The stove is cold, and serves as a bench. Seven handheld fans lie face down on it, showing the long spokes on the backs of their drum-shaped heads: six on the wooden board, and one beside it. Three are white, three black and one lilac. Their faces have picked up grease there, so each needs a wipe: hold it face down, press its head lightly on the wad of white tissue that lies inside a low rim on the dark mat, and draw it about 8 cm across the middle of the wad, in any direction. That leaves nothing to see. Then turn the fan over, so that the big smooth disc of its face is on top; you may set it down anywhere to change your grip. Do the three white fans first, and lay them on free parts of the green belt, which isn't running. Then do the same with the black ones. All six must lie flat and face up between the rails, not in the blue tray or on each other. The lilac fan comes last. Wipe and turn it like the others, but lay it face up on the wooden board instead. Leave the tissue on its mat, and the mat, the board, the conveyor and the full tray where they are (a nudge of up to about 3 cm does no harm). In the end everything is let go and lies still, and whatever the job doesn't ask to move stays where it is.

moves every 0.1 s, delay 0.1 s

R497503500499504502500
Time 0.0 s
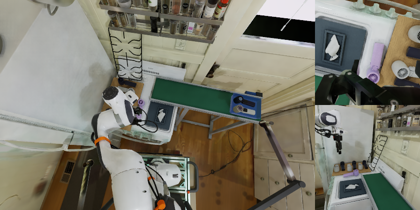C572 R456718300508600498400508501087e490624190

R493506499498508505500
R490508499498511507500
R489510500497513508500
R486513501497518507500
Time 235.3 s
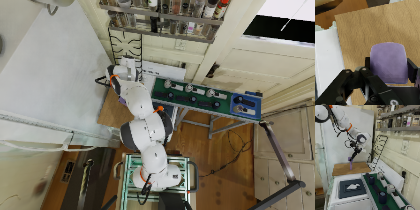C572 R431746334473583450412500548056e487641264

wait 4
R499488501507500496490
R499476501514500492490
R499475500521500489490
R500475496524499486490
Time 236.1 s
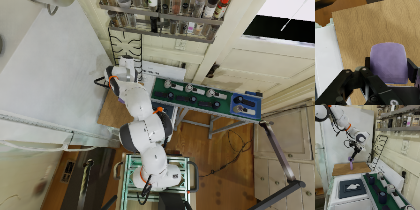C572 R430745336475586456413499549056e486639261

R502484493525499485490
R504493492524499484490
R506501493524499485490
R506506494524499485490
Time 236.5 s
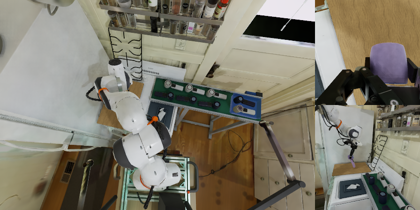C572 R428741336489598482413499549056e483631248

R505509496524499486490
R504510496524499486490
R503510497524499486490
R502511498524499486490
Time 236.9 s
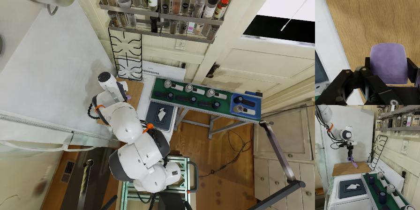C572 R428746335503600506413500549055e482628240

R502512499524499486490
R501513501524499487490
R501517503524499487490
R501521505525499487490
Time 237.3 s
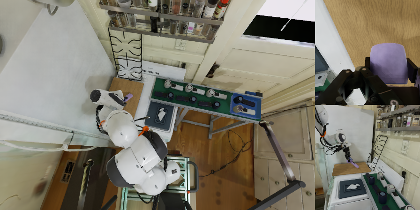C572 R428752334516595527413501549056e480627238

R499526507525499487490
R496531508524499488490
R495523510517499492490
R497520513516500491490
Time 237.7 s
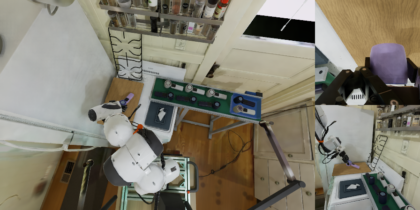C572 R429760332526584548412500548056e477629240

R498515517516500491490
R498512519517500490490
R495508518513499492490
R494507518511499494490
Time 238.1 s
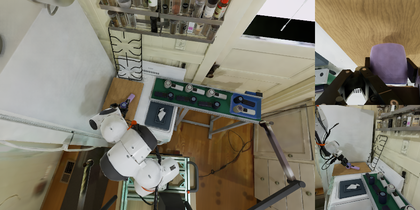C572 R430767331532575558413500549056e472631244

R494504520509499495490
R495504520508499495490
R495503519507499495490
R494505518506499496490
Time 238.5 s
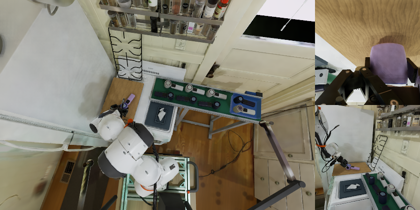C572 R430770331534570562413500549056e469633246

R494506518505499497490
R494507518504499497490
R495506517504499497490
R495504517503499497490
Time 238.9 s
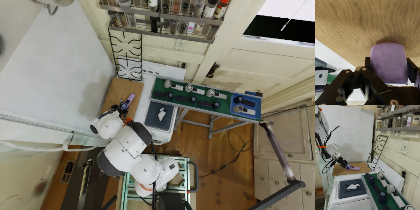C572 R430771332535569564413500549056e468635247

R495504517503499497490
R495504517503499498490
R495504517503499498490
R495504516503499498490
R496504514502499498490
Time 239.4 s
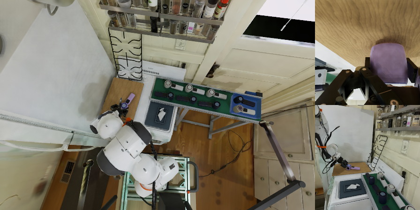C572 R429771333536568565413499549056e467635247

R497503510
R498503505
R499503502
R500503501
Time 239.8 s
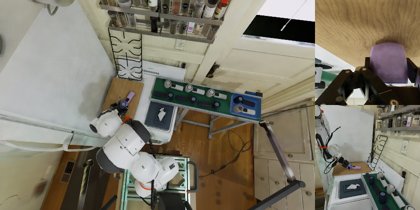C572 R428771336536566566412500548056e466637249

R500503500
R500503500
R500502499499500500516
R500502499499500500516
R500481499495500502516
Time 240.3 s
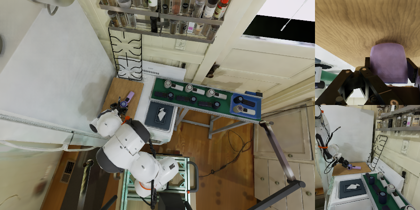C572 R429772336536566566412500548062e466636249

R499458499490500505510
R500437495484499508500
R504420491482499511500
R511419481481498512506
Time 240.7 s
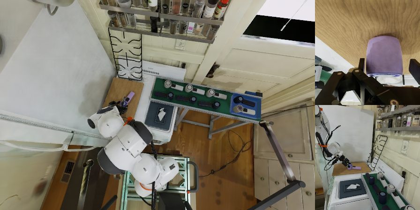C572 R427763338534575556413502550072e471633245

R516426471480498513506
R520437461479497513509
R520446456479497513505
R520450456479497513508
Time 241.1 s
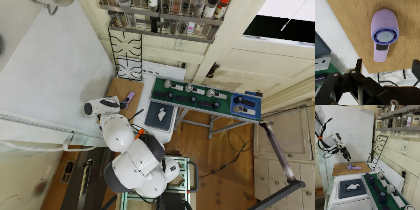C572 R429746334525588541414501551081e480626233

R521451456480497513500
R519463465486497508500
R514475474492497505500
R509488479496498502500
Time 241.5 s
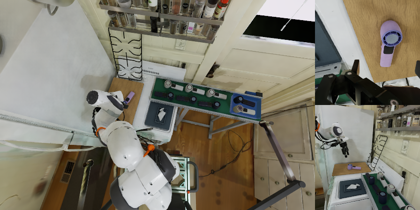C572 R433735327514596524413500549087e486622222

R506495482497498501500
R505497484
R505495485
R504494488
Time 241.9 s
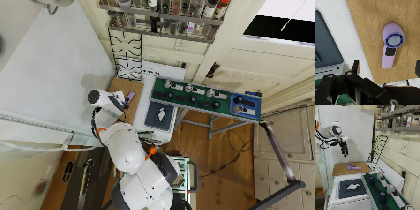C572 R434734324513597522412501548087e488622220

R504493491
R503494494
R502497498
hold
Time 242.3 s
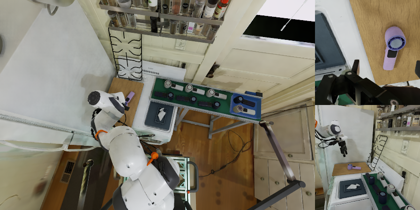C572 R435732321512597522412500547087e489622217

R500502502
R499503503
R498502503
R498502503
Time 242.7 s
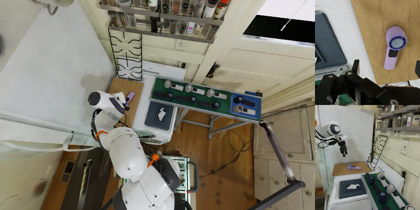C572 R436732321512597522412501548087e489621216

R498502503
R498502503
R498502503
R498501503
R497500503
R497499503
R498499503
